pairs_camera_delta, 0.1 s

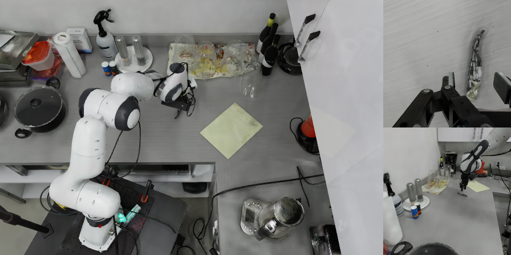R -57 -114 1642, 2 45 89, -94 -30 17, 53. Camera 1474, 0 -45 -89

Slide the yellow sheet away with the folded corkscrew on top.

position x=-2 y=+1 z=+6 rotation rx=-0.4 ry=-0.2 rz=+1.7 grip=-1
